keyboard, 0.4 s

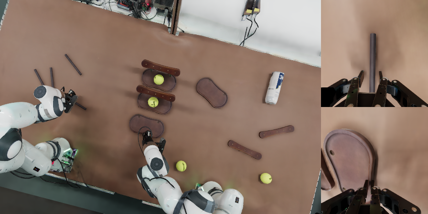R -102 1404 -108, -26 89 37, -25 31 -92, 7. L -591 1420 121, 8 100 -5, -51 0 -86, 37. Camera 1436, 1 100 6, 100 -1 0

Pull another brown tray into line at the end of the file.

R> x7 L> x1
